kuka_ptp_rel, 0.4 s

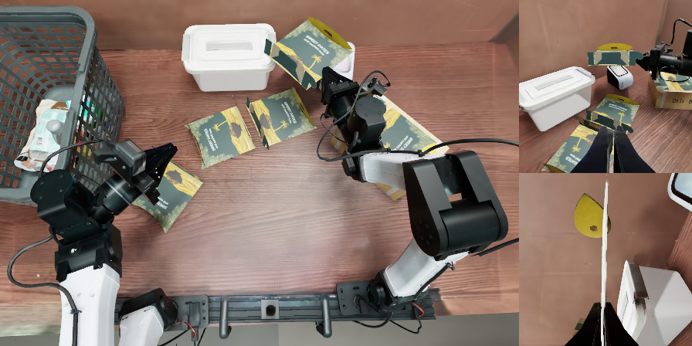R joints 7 109 45 60 -5 88, 507 -169 189, 97 22 -4, -3 -3 -100, 2. L joints 16 54 31 9 60 12, 296 176 275, 69 -71 -11, -72 -70 -1, 0. Camera 60 29 792, 33 -3 -94, -8 -100 0

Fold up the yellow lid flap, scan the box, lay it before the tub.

R: PTP_REL {A1 2.15, A2 6.70, A3 6.08, A4 -0.56, A5 17.25, A6 1.01}
R: GRIP(0.0)
L: PTP_REL {A1 0.16, A2 -0.02, A3 0.37, A4 -0.63, A5 -0.15, A6 0.22}
